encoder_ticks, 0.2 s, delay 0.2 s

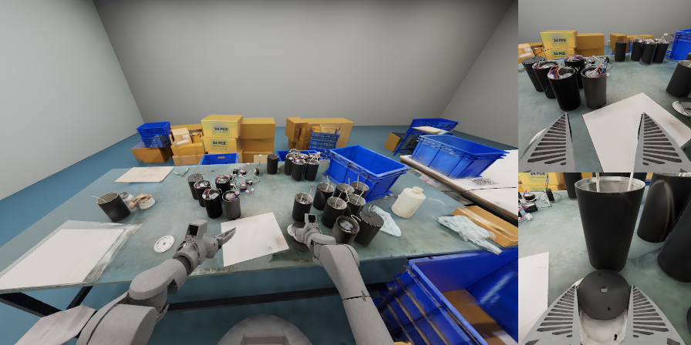R joints -63 2 -5 -113 8 -53 -15, 562 -208 34, 73 -7 -68, -10 -100 -1, 88. L joints 91 8 -3 -148 -4 46 -9, 462 189 184, 85 -18 -50, -21 -98 0, 119. Base. Camera 56 24 733, 84 -1 -55, -1 -100 -1
1328,2066,1996,757,2140,1450,1877,88,3084,2143,2011,364,2001,2575,1944,119,0,0,2048

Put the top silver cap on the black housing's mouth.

1318,2069,1997,663,2142,1370,1866,74,3084,2143,2011,364,2001,2575,1944,119,0,0,2048
